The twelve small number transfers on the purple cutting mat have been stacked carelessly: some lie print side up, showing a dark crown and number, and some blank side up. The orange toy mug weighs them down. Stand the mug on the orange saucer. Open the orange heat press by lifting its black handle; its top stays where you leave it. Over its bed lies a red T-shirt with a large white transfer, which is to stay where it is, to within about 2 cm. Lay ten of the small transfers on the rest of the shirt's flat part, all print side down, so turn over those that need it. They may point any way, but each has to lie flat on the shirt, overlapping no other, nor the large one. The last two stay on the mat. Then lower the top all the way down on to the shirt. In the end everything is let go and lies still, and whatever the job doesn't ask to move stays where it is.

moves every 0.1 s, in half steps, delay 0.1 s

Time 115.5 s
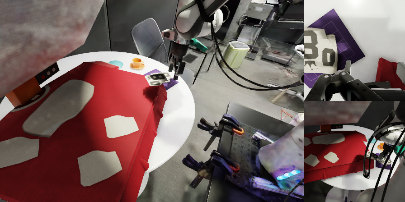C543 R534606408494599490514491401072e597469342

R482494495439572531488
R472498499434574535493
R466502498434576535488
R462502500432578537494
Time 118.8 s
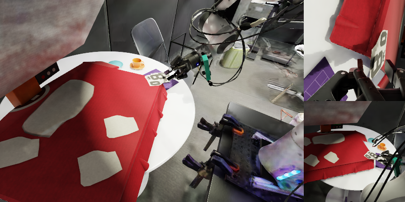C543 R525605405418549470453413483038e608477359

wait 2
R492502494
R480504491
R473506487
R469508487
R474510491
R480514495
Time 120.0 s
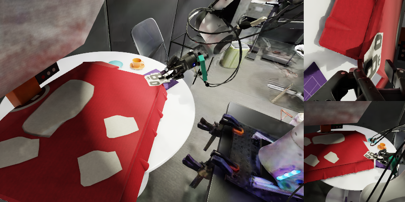C543 R519604402418548469455412484038e606477358

R496512502502502494462
R496510502502502494463
R498500502502502496465
R498490502502502496474
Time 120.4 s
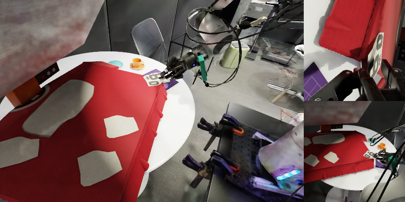C543 R519604402418548469455412484017e606477358

R498474502502502496484
R498460502502502496493
R500444502500502494494
R504436498498504494495
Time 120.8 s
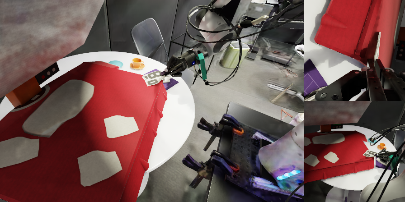C543 R518600403418548470455412482004e607475356

R506434492498502494500
R511436488498502492500
R505454486488506489500
R501468484479508485500
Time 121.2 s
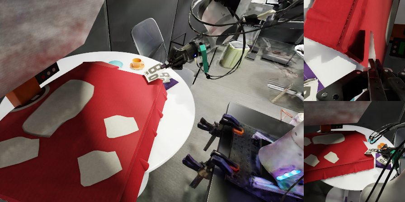C543 R518590404417548472454413484002e607471351

R487478483457516476499
R477482485441524469499
R460480492422534462499
R448476498408542456499
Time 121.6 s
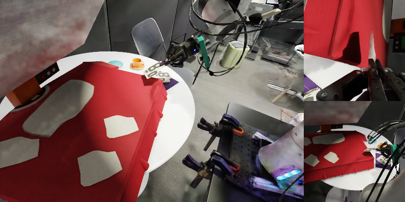C543 R514587402420550468443419517002e606470348

R442476503400546451499
R438480507394548449499
R433488511392548449499
R433496513390550449499
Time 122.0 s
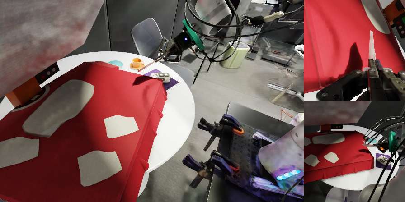C543 R504581402422550461439456565002e603472350

R425502515390554451499
R419504516392556451499
R405506516396564453499
R391504517400572455499
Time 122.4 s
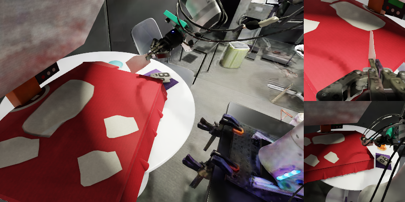C543 R493580403421545458458511590002e598475352

R383510521402578456499
R379516521404580454499
R375520520406580452499
R373524522406582452499
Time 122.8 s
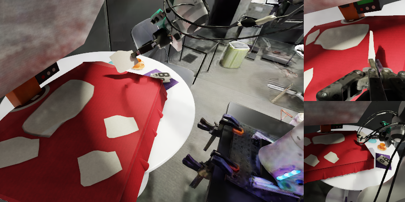C543 R478580404417545467495553584002e592478352

R371526522406582454499
R371526524408584456499
R383530525416578460499
R393530525424572465499
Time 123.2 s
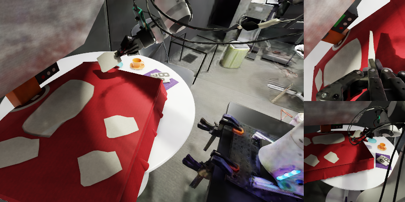C543 R460582404418552478538580546002e583482351

R413538524443554473499
R431546523459538480499
R451552522477522487499
R463554520488514489499
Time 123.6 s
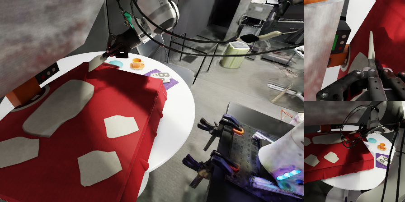C543 R450585405419555481553583516002e576487351

R473546519494508492499
R479538515498506494499
R483528513498506494499
R485522511500506494499
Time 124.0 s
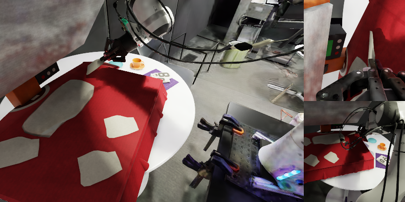C543 R447590406419556481554583513002e573491352

R488518509500506496499
R490516508500504496499
R492514508500504496499
R492514508500504496499e484510493
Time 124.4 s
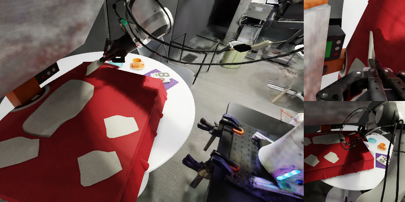C543 R447591406419556482554583513002e573492353

R492514508500504496499
R492512506500504496499
R492510504
R494506504
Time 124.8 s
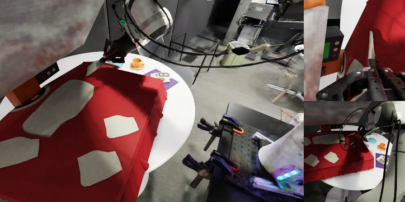C543 R446592406420557482556582513002e571493352

R498504506
R500504506
R502504504
R502504502
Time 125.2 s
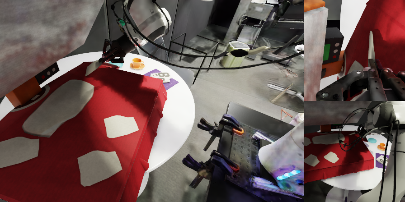C543 R446592407420557483556582512002e571493352

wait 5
R502504498
R502506498
R504516498500500500522
R506524498500500500522
R510534498500498500527
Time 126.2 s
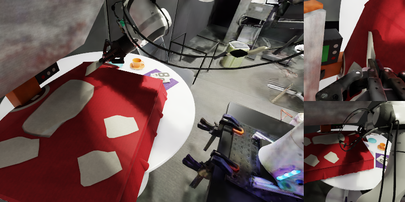C543 R446594407420558484557582511012e570494352

R510536498500498502518
R522520503502498502509
R532504507
R542480508502496504500
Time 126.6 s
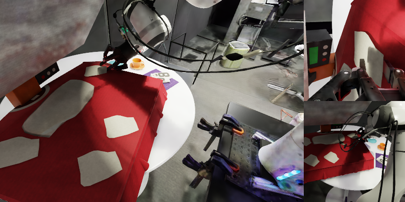C543 R449601408421559484558581510031e570496353

R552464506502496506500
R566432505500496506500
R580404500500494506500
R576404495516482511500
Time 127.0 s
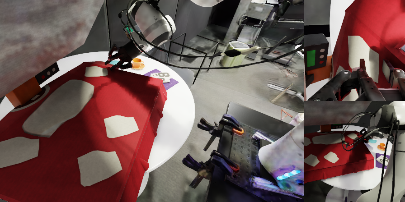C543 R456597413420559487558581511031e574492354

R571416489531470513500
R565440485557454521500
R561458483575444525500
R561468487589436530500
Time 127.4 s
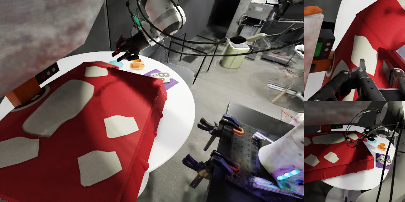C543 R464591416418557489547576545031e579486353

R562470491595432532500
R562470495597430534500
R562468497598430536500e542474502
R562468499600430537500e540478506
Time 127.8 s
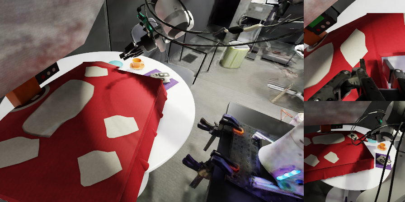C543 R471591419416552488519551584031e583485355

R562472501600430537500
R564474501595422524500
R564478503588416512500
R566486503580408496492
